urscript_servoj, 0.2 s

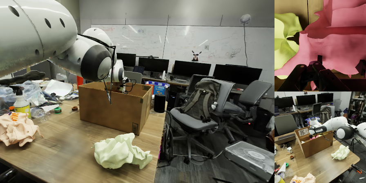R joints -10 68 19 -51 -24 129 15, 848 -11 125, 23 -4 -97, 13 99 -1, 54. Camera 8 -268 464, 96 13 -26, 16 -98 9
servoj([-0.1754, 1.1839, 0.3234, -0.8908, -0.4200, 2.2571, 0.2603])
rq_move(88)

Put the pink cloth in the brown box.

servoj([-0.1786, 1.1671, 0.3258, -0.9075, -0.4193, 2.2564, 0.2622])
rq_move(89)
